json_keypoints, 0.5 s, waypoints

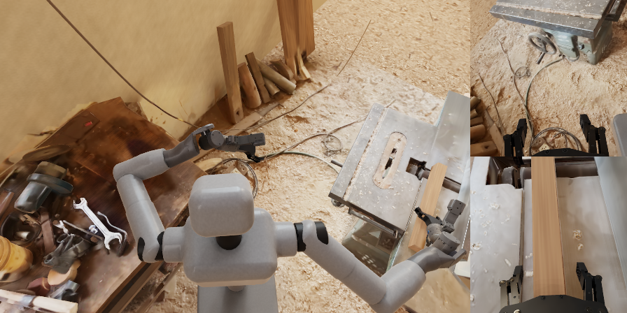R 139 -841 37, 63 -43 -65, -58 -82 -2, 72. L 394 -135 228, 19 -75 -63, -95 1 -30, 72. Camera -184 -20 1183, 50 -1 -87, -5 -100 -2
{"right": {"points": [63.7, -789.3, 115.6, 165.2, -803.2, 38.1, 112.4, -877.9, 36.4]}, "left": {"points": [371.2, -45.2, 303.6, 350.3, -134.9, 213.9, 438.1, -135.7, 241.4]}}

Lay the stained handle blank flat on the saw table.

{"right": {"points": [110.6, -821.5, 111.3, 212.3, -834.4, 33.7, 159.0, -909.7, 31.2]}, "left": {"points": [371.3, -45.3, 303.6, 350.2, -135.0, 213.9, 438.4, -135.8, 241.5]}}
